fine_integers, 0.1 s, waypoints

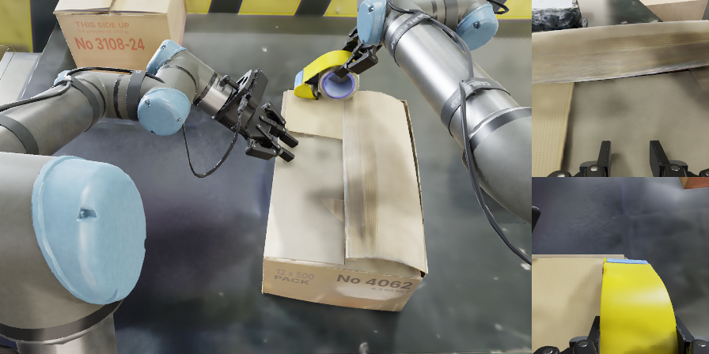R 762 -199 255, 10 56 -83, 99 -13 4, 56. L 575 -82 180, -21 -79 -57, -97 26 0, 36. Camera 3 0 855, 59 -4 -80, -2 -100 3
76168,-19937,25532,-20175,-17897,-6575,5570,57535,-8154,17974,13856,-18042,7216,3564

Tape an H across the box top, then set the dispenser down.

75720,-23266,25632,-20502,-18049,-6283,1596,57529,-8144,17881,13849,-18053,7215,3614
